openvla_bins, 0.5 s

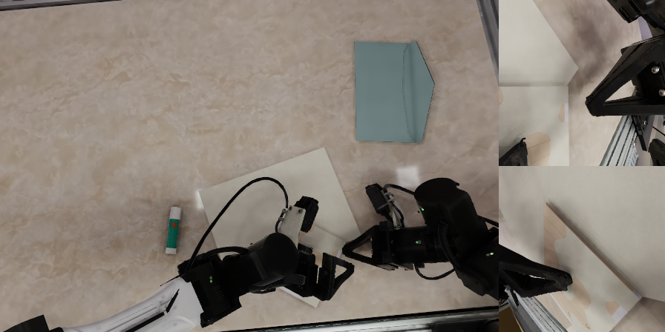R 176 146 690, -78 20 60, 63 31 71, 0. L 131 163 677, 83 3 56, 56 10 -82, 92. Camera 752, -2 -25 -97

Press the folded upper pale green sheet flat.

128 128 128 128 128 128 0 128 124 115 128 128 128 249
